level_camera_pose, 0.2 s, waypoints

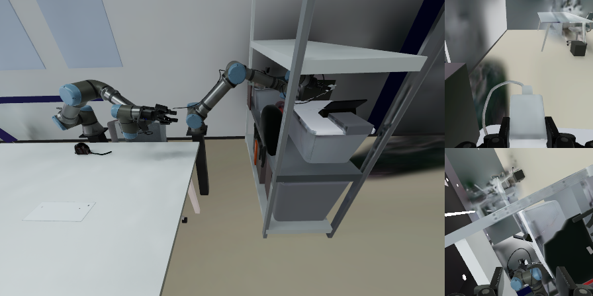R -262 386 885, 99 15 -1, -13 90 43, 56. L 732 367 1278, 95 31 7, 7 1 -100, 37. Camera 716, -2 56 83, 100 3 0
R435596471599515499487590543056 L683592570595531507507501400037

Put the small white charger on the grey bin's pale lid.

R435596471599514499488590543055 L701593569593536501501501400000
